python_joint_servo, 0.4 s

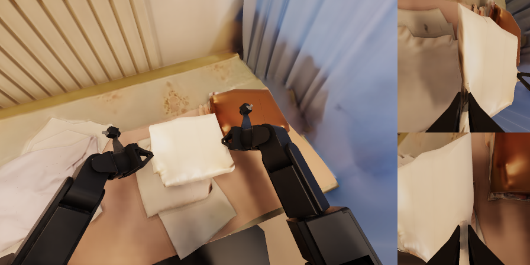R joints -4 6 16 -96 -40 -7 68, 493 -60 187, 32 57 -75, 19 -82 -54, 9. L joints -11 -26 -12 110 66 25 -49, 439 185 198, 50 -51 -70, 15 -74 65, 9. Torso joints 60. Base. Camera 218 26 710, 51 0 -86, -1 -100 -1
right.servo_j([-0.063, 0.113, 0.274, -1.668, -0.693, -0.118, 1.188])
right.gripper.move(0.009)
left.servo_j([-0.185, -0.447, -0.205, 1.921, 1.154, 0.429, -0.848])
left.gripper.move(0.009)
torso.move(0.060)
base.move(0.000, 0.000, 0.000)

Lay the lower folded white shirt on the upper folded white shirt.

right.servo_j([-0.013, 0.062, 0.350, -1.678, -0.633, -0.110, 1.128])
right.gripper.move(0.000)
left.servo_j([-0.342, -0.491, -0.096, 1.929, 1.209, 0.302, -0.766])
left.gripper.move(0.000)
